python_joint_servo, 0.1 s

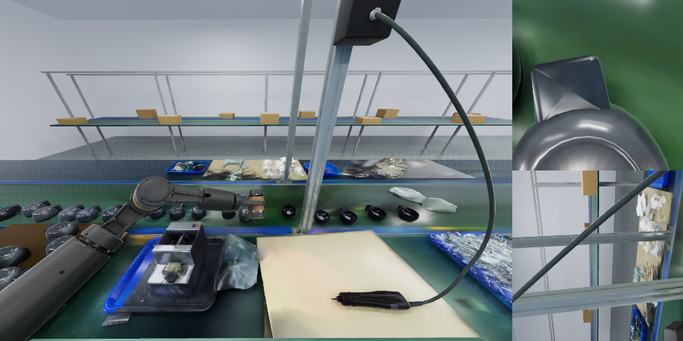R joints 158 18 114 139 109 -83 -37, 155 -496 490, 99 0 -15, -15 0 -99, 72. L joints -15 112 46 -56 -89 61 -104, 640 63 66, 60 23 -76, 36 -93 0, 66. Base. Camera 51 0 597, 88 0 -47, 0 -100 0
right.servo_j([2.755, 0.314, 1.988, 2.422, 1.895, -1.451, -0.641])
right.gripper.move(0.072)
left.servo_j([-0.253, 1.952, 0.804, -0.980, -1.556, 1.072, -1.821])
left.gripper.move(0.066)
base.move(0.000, 0.000, 0.000)

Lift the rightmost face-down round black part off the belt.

left.servo_j([-0.224, 1.955, 0.820, -0.935, -1.555, 1.058, -1.796])
left.gripper.move(0.065)
